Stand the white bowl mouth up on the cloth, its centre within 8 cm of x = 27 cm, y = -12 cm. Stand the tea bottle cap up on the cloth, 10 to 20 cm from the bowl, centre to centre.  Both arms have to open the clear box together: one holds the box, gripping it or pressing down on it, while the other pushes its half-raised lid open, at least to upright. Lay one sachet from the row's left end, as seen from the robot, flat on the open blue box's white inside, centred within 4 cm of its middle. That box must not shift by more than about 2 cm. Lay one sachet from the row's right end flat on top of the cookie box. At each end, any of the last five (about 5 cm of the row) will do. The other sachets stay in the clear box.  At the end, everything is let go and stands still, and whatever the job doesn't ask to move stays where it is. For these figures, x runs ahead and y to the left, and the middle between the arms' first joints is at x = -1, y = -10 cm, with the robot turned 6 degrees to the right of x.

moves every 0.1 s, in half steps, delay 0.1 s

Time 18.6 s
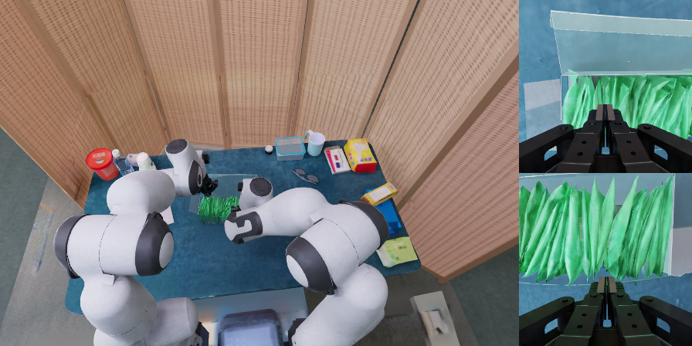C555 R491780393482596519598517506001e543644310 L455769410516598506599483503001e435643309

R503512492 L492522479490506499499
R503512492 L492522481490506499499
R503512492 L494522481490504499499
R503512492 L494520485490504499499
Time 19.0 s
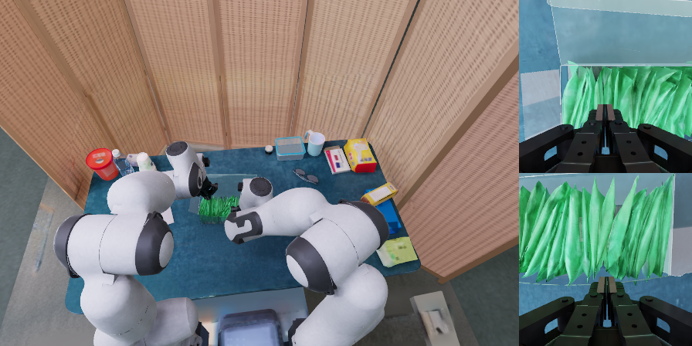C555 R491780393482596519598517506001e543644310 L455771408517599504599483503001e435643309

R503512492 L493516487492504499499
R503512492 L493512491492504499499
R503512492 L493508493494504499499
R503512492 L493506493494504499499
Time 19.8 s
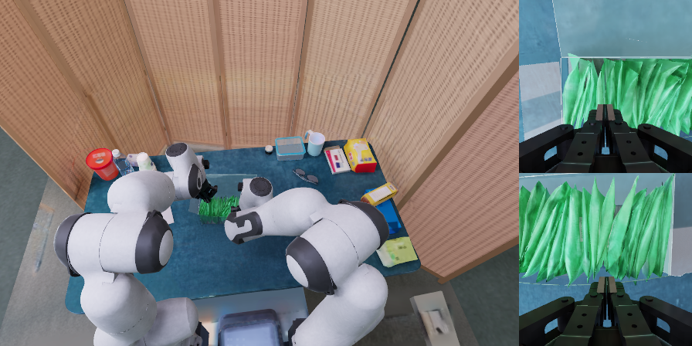C555 R491780393482596519598517506001e543644310 L454773406517599501599483503001e434643310

R503512492
R503512492 L503500504
R503512492 L505498505
R503512492 L505498505
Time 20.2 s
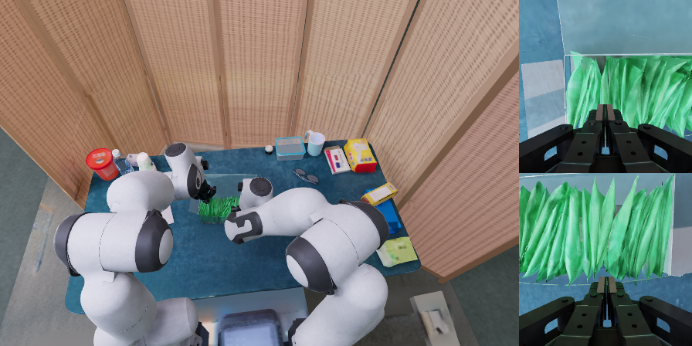C555 R491780393482596519598517506001e543644310 L453773406517599500599483502001e434643310

R503512492 L502498504
R503512492
R503512492
R503512492
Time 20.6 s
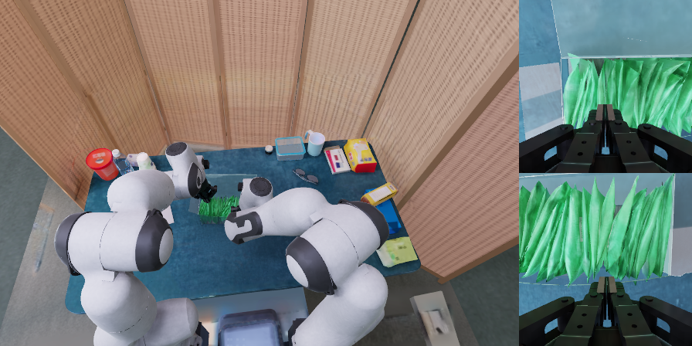C555 R491780393482596519598517506001e543644310 L454773407517599500599483502001e434644311

R503512492
R503512492
R503512492
R503512492 L500508500500500500515
R503512492 L498514500500500500515
R503512492 L500524502500500500512
R503512492 L500530502
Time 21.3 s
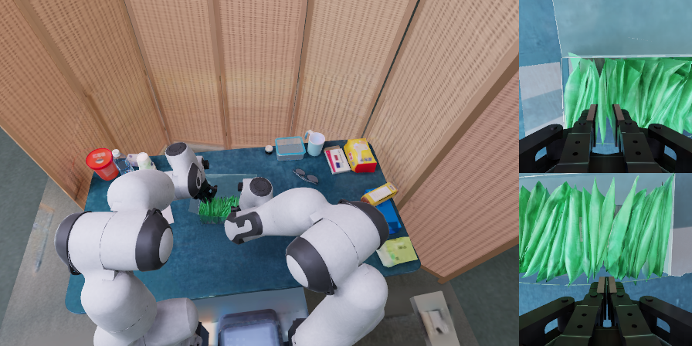C555 R491780393482596519598517506001e543644310 L454774406517598500598483502015e434644311

R503512492 L499526506
R503512492 L501524508
R503512492 L501522510
R503512492 L501520510
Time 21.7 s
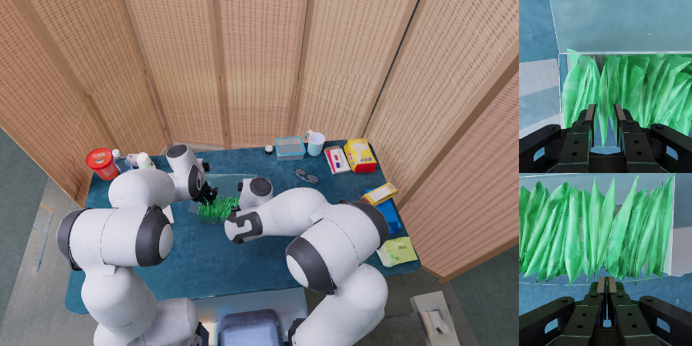C555 R491780393482596519598517506001e543644310 L454778406518598498598482503016e433645314

R503512492 L501522510
R503512492 L501522510
R503512492 L501524510
R503512492 L499518510
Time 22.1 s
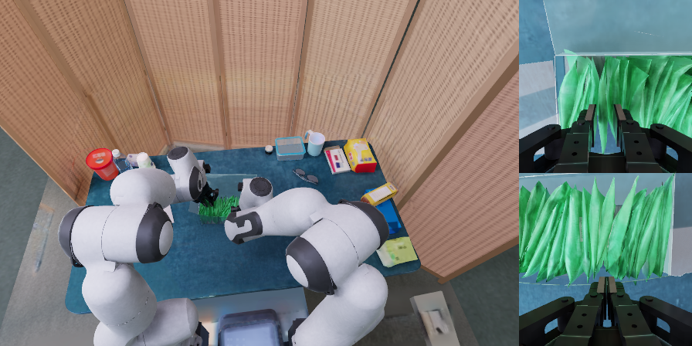C555 R491780393482596519598517506001e543644310 L455780406518598498598482503016e433645315

R503512492 L497512510
R503512492 L497506510
R503512492 L497504510506502503500
R503512492 L497506506
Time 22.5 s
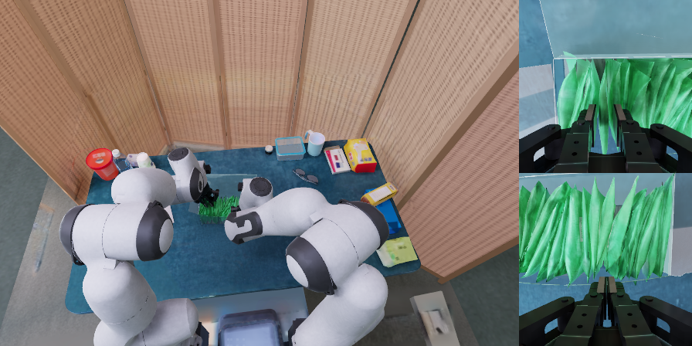C555 R491780393482596519598517506001e543644310 L455781407518598499598482502016e433646317

R503512492 L498504502
R503512492 L498504500
R503512492
R503512492 L500504498
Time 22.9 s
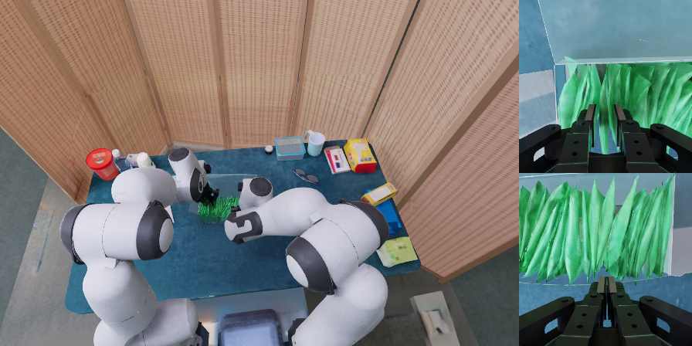C555 R491780393482596519598517506001e543644310 L455781407517598500598483501016e433646317

R503512492 L500502496
R503512492 L500502496
R503512492 L500502496
R503512492 L500502496
R503512492 L500502496
R503512492 L500502496
R503512492 L500502496498498500484
R503512492 L500502496498498500484
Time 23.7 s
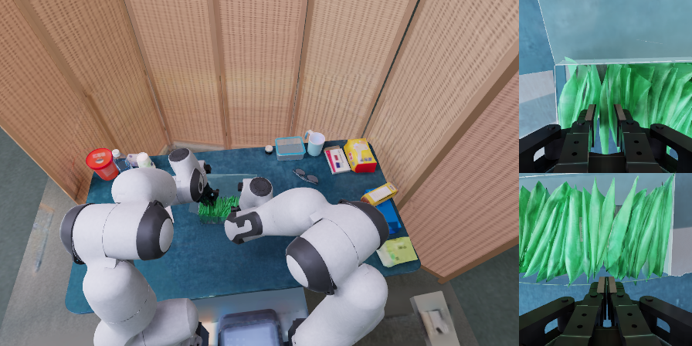C555 R491780393482596519598517506001e543644310 L454781407517598501598483501013e433646317

R503512492 L500502496498498500487
R503512492 L500502496498500500493
R503512492 L500502496498500500493
R503512492 L500502496498500500493
R503512492 L500502496
R503512492 L500502496
R503512492 L500502496
R503512492
R503512492
R503512492
R503512492
R503512492
R503512492 L498494496
R503512492 L497488494
R503512492 L493472491
R503512492 L492458487
R503512492 L488442486
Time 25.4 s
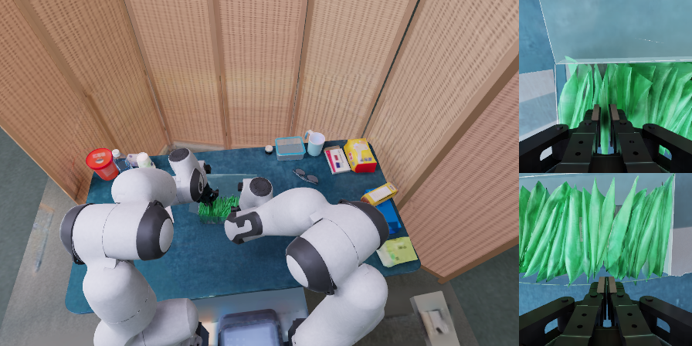C555 R491780393482596519598517506001e543644310 L454781407517599500598483501007e433646316

R503512494 L485428490
R505512495 L483418494
R505512495 L483410494
R505512495 L485408494
